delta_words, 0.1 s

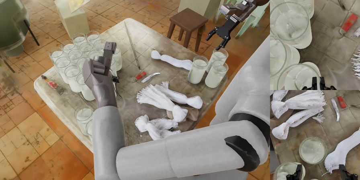R 384 616 705, -53 81 -25, -43 0 90, 69. L -110 717 549, 8 87 48, 99 0 -16, 5. Camera 857, 0 82 57, 100 0 0

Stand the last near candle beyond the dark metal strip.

R right 0 open 1 L right 5 up 26 near 9 tipaway 1 close 5
